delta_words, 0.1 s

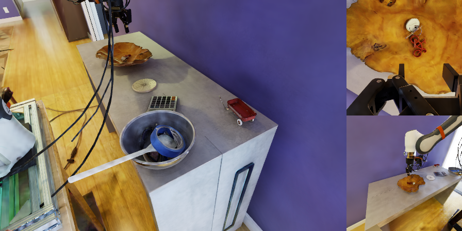R -270 289 1023, 3 100 -1, -92 3 40, 56. Camera 439, -4 64 77, 100 6 0

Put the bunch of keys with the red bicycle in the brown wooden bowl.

R left 8 up 2 near 9 tipleft 2 close 1
